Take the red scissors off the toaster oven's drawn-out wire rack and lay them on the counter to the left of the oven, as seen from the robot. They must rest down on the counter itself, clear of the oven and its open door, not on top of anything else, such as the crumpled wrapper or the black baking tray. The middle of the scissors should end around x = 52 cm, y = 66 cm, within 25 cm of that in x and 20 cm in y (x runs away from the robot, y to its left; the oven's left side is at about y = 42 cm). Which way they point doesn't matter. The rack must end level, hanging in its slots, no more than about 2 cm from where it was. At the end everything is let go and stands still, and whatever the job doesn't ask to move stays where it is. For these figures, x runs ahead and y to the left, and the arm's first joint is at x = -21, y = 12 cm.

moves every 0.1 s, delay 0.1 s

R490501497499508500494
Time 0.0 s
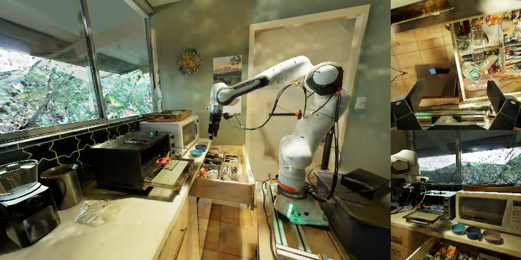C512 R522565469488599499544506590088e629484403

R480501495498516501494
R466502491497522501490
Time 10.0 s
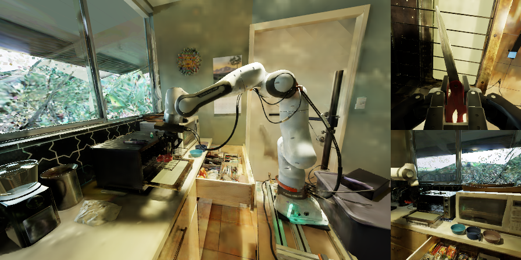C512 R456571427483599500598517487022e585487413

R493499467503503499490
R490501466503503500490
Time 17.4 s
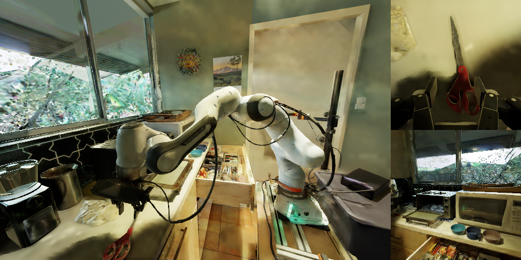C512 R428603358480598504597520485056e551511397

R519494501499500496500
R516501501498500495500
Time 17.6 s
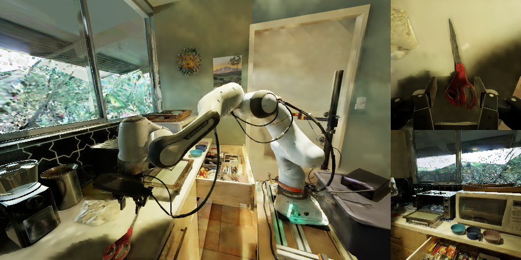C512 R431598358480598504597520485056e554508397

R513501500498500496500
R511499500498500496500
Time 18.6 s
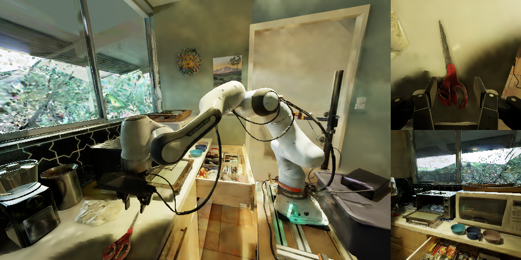C512 R435598359484599503597516485056e555506398

R498500499
R498500499
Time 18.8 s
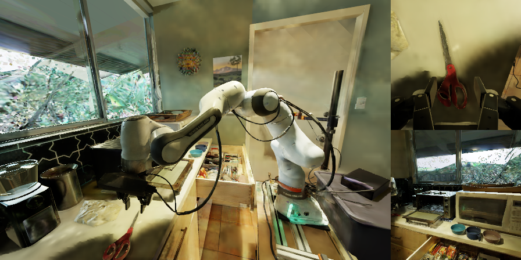C512 R435598359484599503598516485056e555506398

R498500499
R498500499
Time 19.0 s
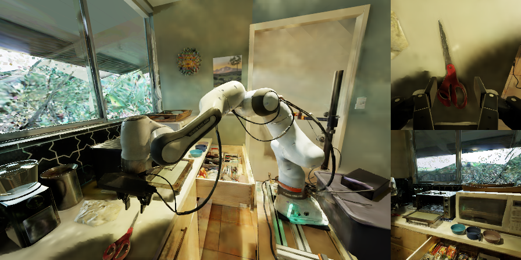C512 R435598359484599503598516485056e555506398

R498500499
R498500499
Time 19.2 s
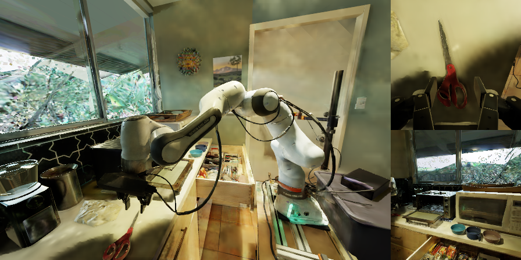C512 R435598359484599503598516485056e555506398

R498500499
R498500499
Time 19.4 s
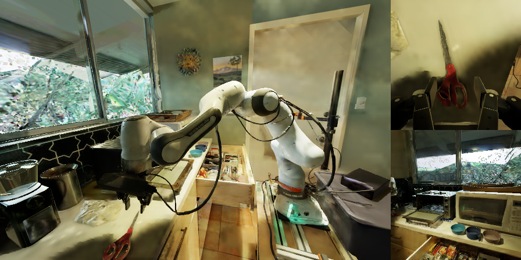C512 R435598359484599503598516485056e555506398

R498500500
R498500500
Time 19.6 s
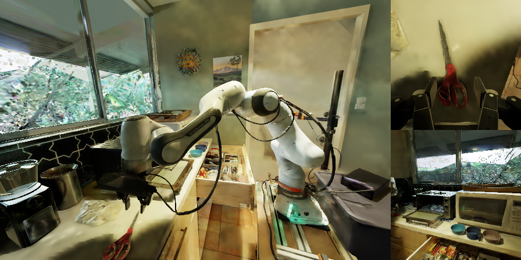C512 R435598359484599503598516485056e555506398

R498500500
R498500500
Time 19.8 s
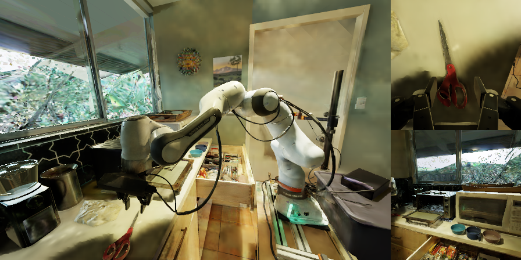C512 R435598359484599503598516485056e555506398

R498500500
R498501500
R498501500
done
